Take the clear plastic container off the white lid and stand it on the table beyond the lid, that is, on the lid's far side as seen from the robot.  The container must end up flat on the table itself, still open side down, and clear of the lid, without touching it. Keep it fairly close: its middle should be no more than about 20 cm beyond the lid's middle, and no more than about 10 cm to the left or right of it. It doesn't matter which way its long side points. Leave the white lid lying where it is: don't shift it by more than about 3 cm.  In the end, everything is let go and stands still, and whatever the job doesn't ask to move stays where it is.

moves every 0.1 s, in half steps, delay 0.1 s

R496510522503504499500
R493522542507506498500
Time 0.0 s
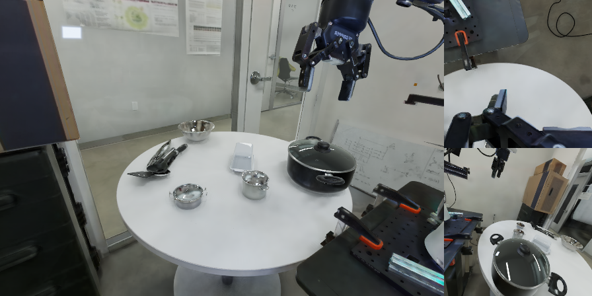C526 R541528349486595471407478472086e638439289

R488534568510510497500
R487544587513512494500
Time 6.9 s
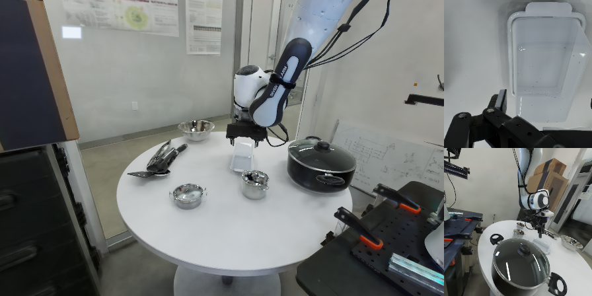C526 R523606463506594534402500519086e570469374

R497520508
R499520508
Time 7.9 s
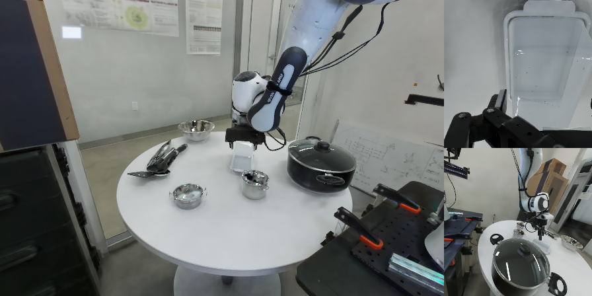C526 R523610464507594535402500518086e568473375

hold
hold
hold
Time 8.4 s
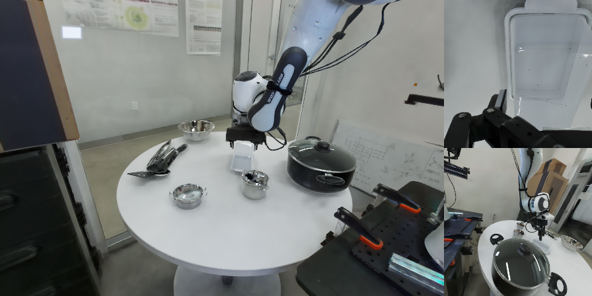C526 R523610465507594534402500519086e569473376

R495500496
hold
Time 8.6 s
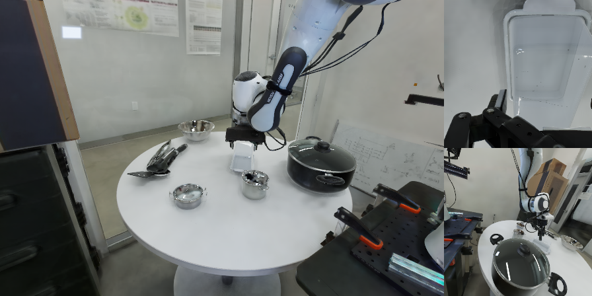C526 R523611465507594534402500520086e569473376

hold
hold
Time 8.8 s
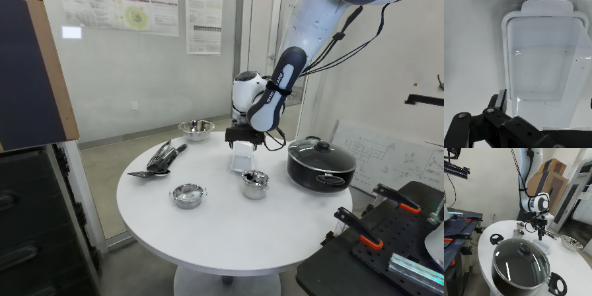C526 R523611464506594534402499520086e569473376

hold
hold
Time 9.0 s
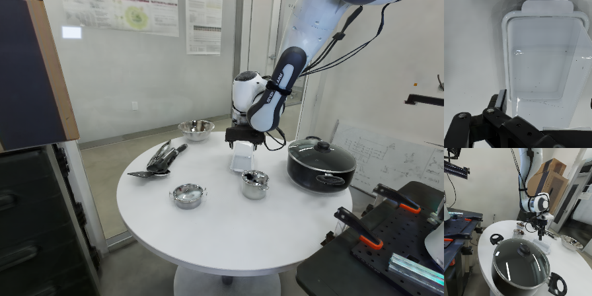C526 R523611465506594534402500519086e569473376

R501506503
R500510504
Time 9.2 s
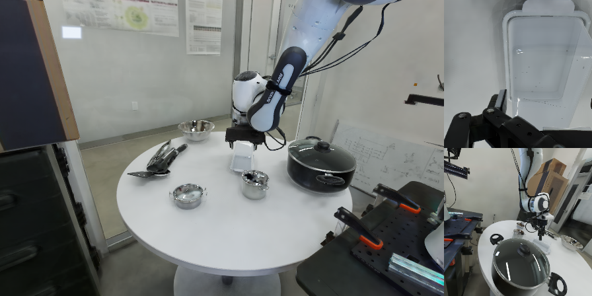C526 R523611465506594534402500519086e569473376

R500514506
R500518506
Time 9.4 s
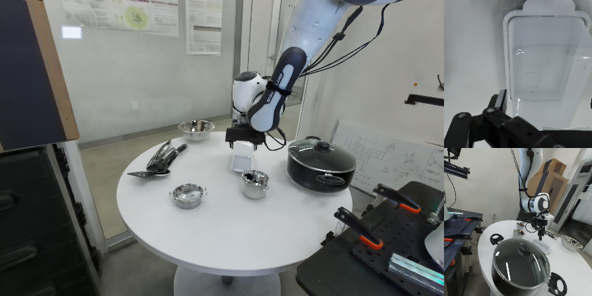C526 R523611465506594534402500519086e569473376

R499522508
R499522508
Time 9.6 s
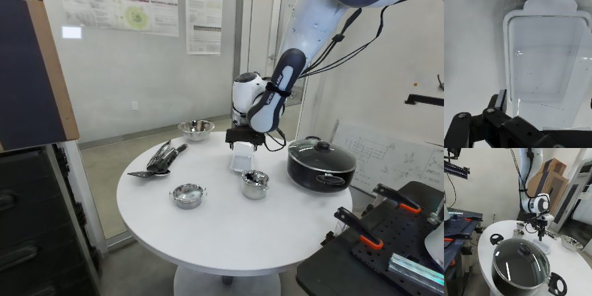C526 R523612465507594534402500519086e569474376

R499522508
R499522508
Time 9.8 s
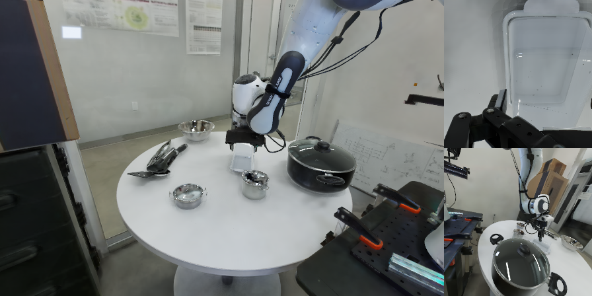C526 R523614465507594533402500519086e568475377

R499520508
R499518508
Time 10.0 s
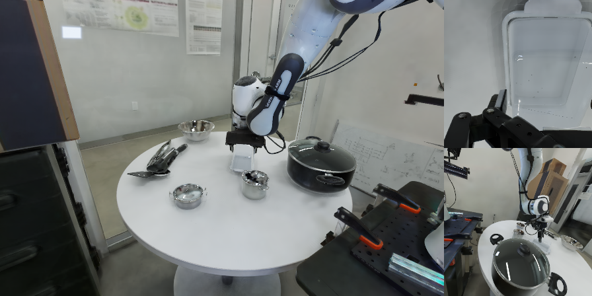C526 R523615466507594533402500519086e568476377

R501516509
R499510508500500500460
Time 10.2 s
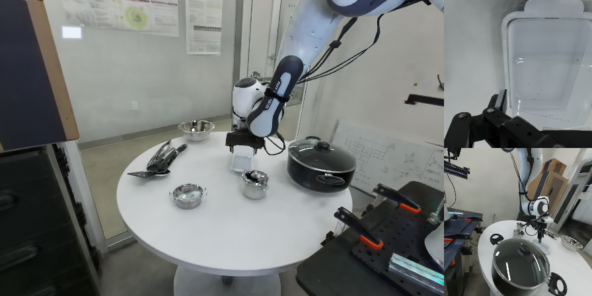C526 R523616466506594533402500519086e568477378

R500506506500500500460
R499502504502500501460
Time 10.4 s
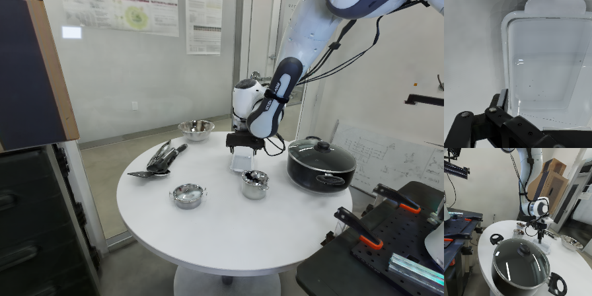C526 R523617466506594533402500519081e568478378

R499502502500500500460
R499502502500500500460
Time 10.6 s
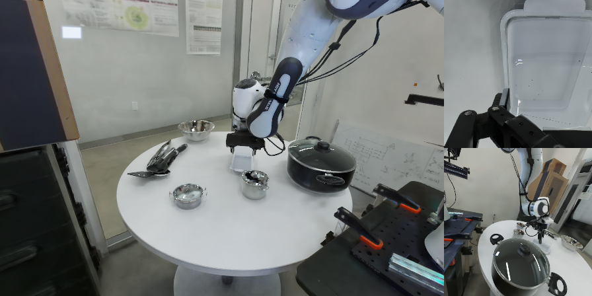C526 R523617467506594533402500519080e568478378

R499502502500500500460
hold
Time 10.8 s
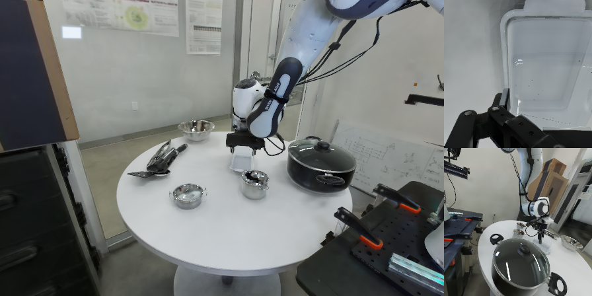C526 R523617467506594533402500519080e568478378

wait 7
R505490493
R507478488
R505460491
R502442494
R497430503
R495422509
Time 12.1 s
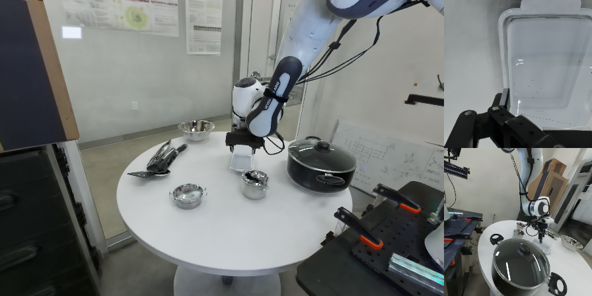C526 R522615468505594534402499519080e568478378

R501436503
R508454496
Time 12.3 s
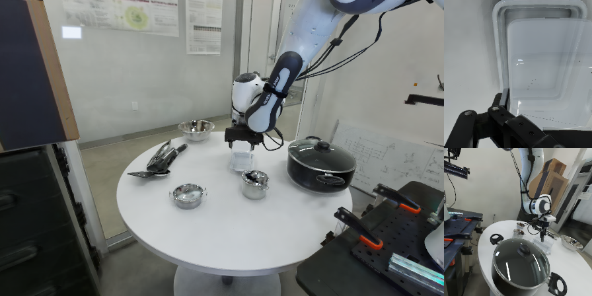C526 R521611469504594534402498518080e569476378

R510470491
R511480487498502495490
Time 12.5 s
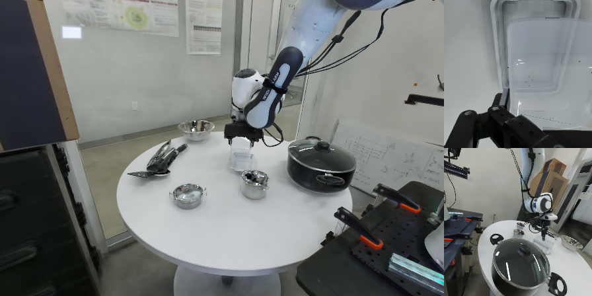C526 R521609470504594535402497518080e570475378

R511482487498502495490
R511482487
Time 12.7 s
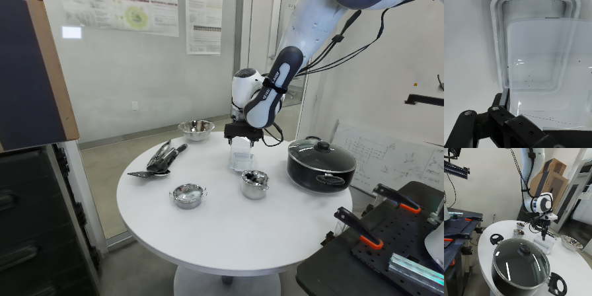C526 R521609470504594534402498518080e570475378

R511482487
R509482488
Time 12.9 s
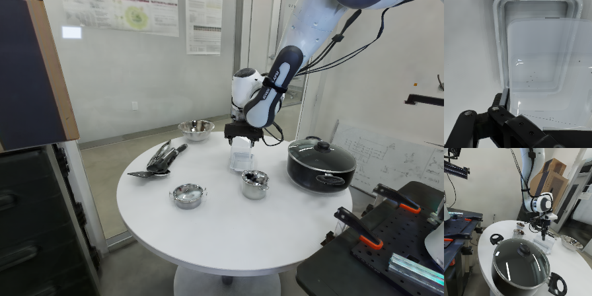C526 R521608470505594534402499519080e570474378

R506486489
R505492491
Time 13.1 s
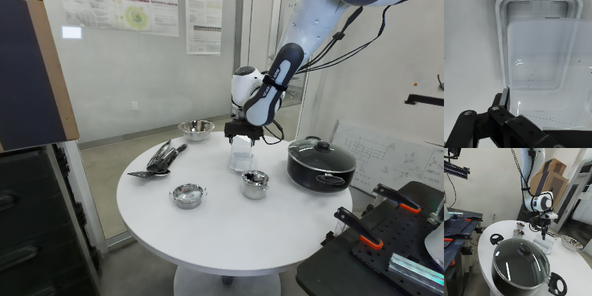C526 R522607469506594534402499519080e570473377

R502498494
R501504498
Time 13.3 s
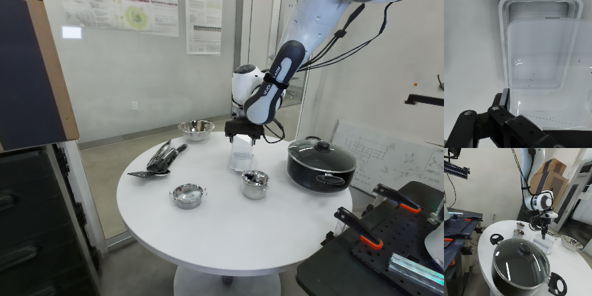C526 R522606469506594533402500519080e571472377

R500504500
R499504504
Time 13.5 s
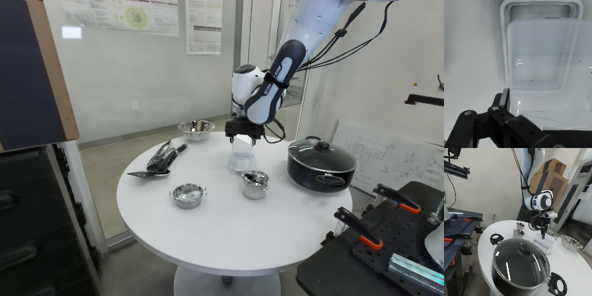C526 R522606468506594533402500519080e571471376

R498502506
R500502506
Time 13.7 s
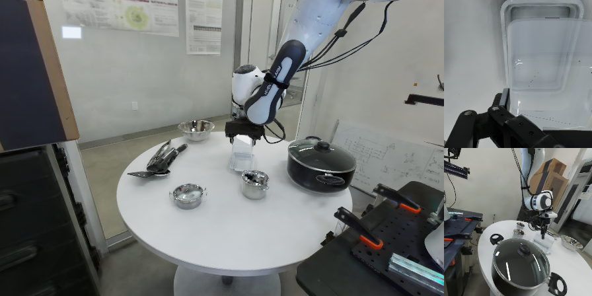C526 R522606468506594533402500519080e571471376

R500502506
R500502506
R498502506
R498502506
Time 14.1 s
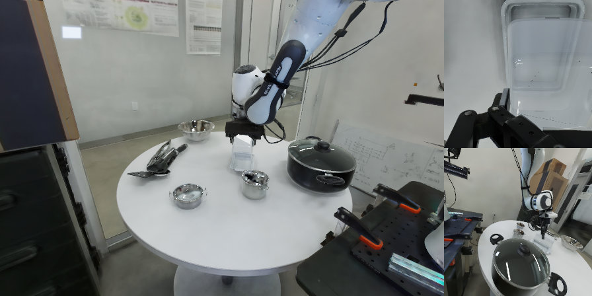C526 R523606468507594533402500519080e571471376

R496502505
R496502505
R496502505
R496502505
R496502505
R497504503
R499504504
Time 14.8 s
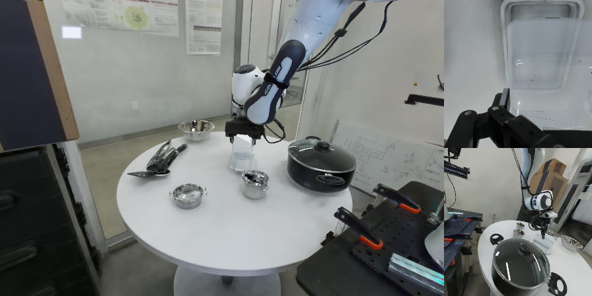C526 R522606468507594533402500519080e570472376

R499504502
hold
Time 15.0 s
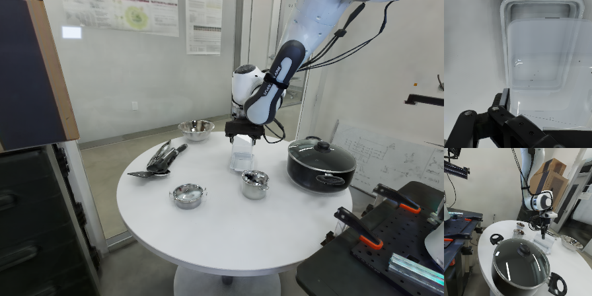C526 R522606468507594533402500519080e570472376

hold
hold
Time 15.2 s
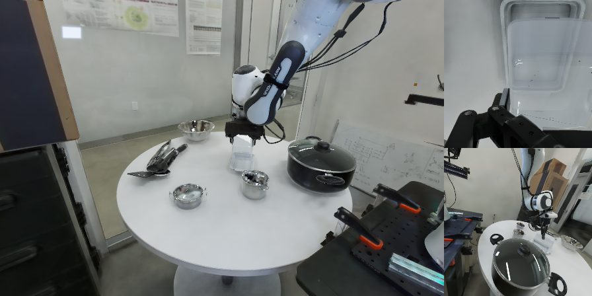C526 R522607468507594533402500519080e570472376

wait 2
R481500512
R462500522
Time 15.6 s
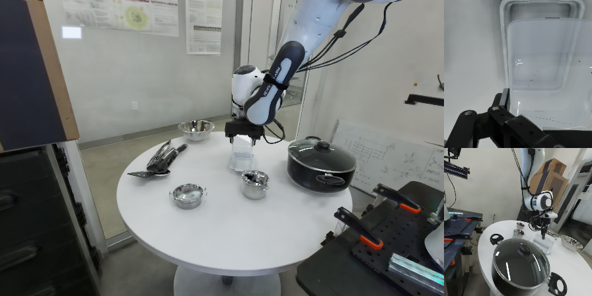C526 R522606469507594534402500519080e570472376

R440502535
R425506542
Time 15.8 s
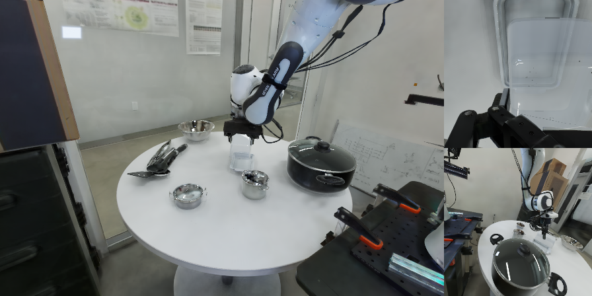C526 R520606471506594535402499519080e570473377

R428508537
R425512542
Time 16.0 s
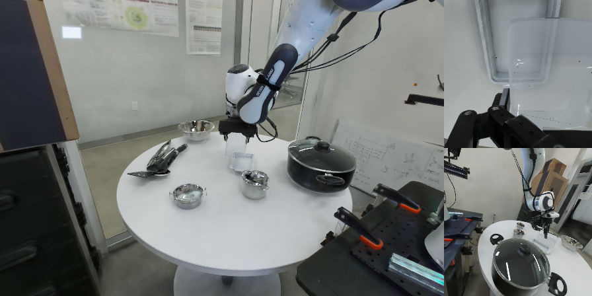C526 R515605474505593536402498519080e568477378

R421516545494502498490
R428518544494502498490
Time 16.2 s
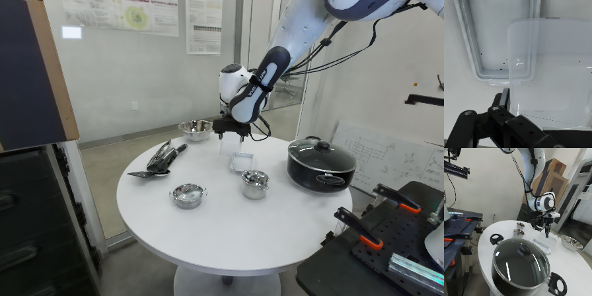C526 R509606477505593536402498519080e567481379

R428530544494500498490
R433540541494500498490
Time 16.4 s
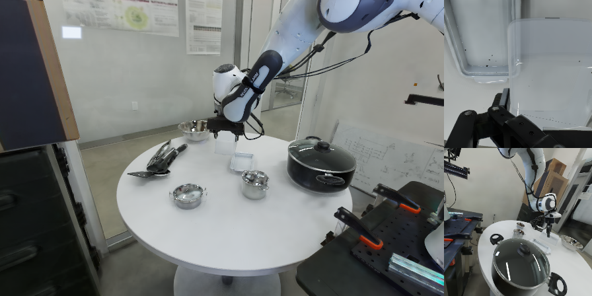C526 R504606480506593536402499519080e565486380

R448538532494500498490
R463546525494500498490
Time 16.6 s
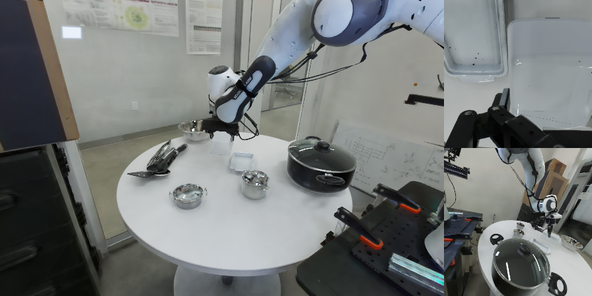C526 R500608482506593536402499519080e563492381

R475548516494502500490
R486540510494502500490
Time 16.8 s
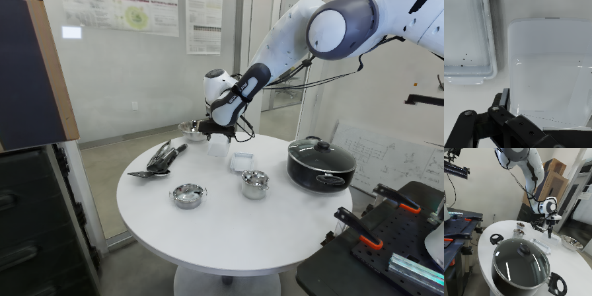C526 R497611484506593536402499519080e562498381

R492536505494502500490
R496530500494502500490
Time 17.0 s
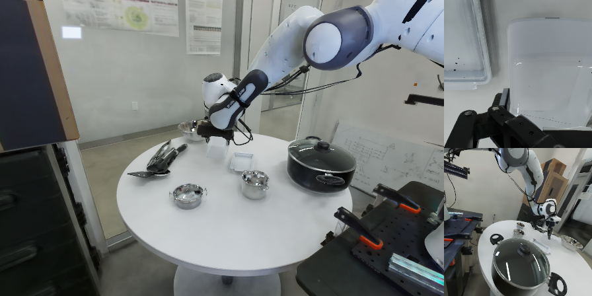C526 R496615485506593537402499519080e562503382

R500526500492502499490
R501518498492502499490
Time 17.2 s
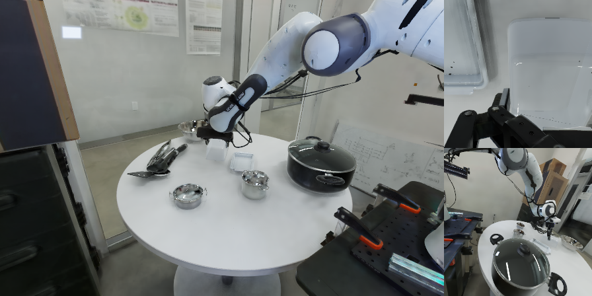C526 R495617485506593537402499519080e562505382

R503518499492502499490
R503516499492500499490
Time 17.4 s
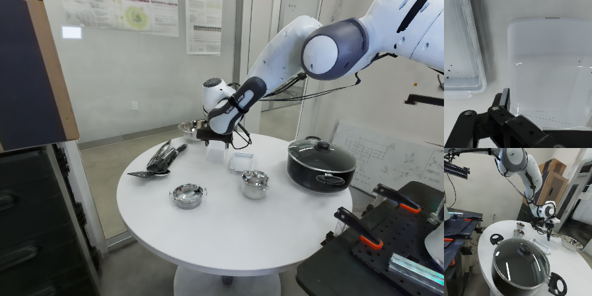C526 R495619485506593537402499519080e562507382

R505518498492500497490
R505514498492502497490
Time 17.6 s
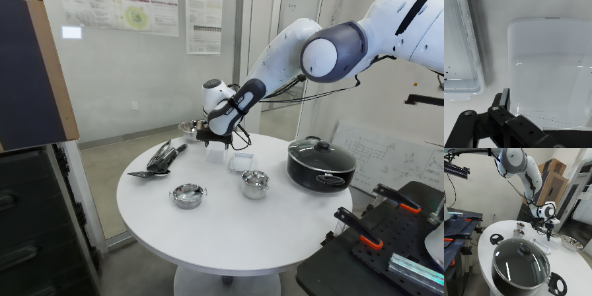C526 R495620485506593537402499518080e562508382

R505514498492502499490
R505512498494502500490
